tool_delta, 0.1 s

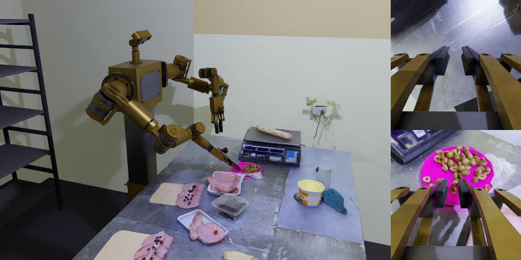R 238 884 1803, 72 65 24, 32 0 -95, 19. L 153 767 2089, 10 99 -11, -74 0 -67, 22. Camera 914, 0 34 94, 100 0 0

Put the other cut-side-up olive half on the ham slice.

R500500500500500500499 L500500500500500500501
